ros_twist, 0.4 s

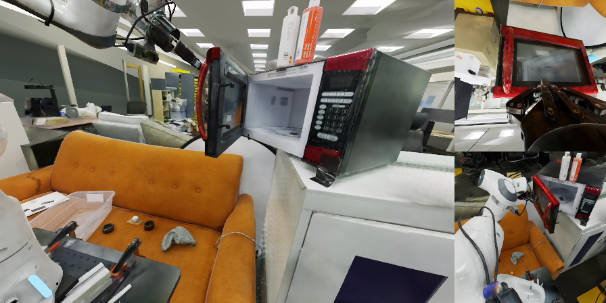R 402 -266 885, 15 -79 -59, 98 18 0, 1. Camera -120 -463 817, 92 18 -34, 22 -97 7

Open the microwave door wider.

twist: {linear: {x: -0.007, y: -0.210, z: -0.017}, angular: {x: 0.03, y: 0.02, z: 0.20}}
gripper: {position: 0.000}
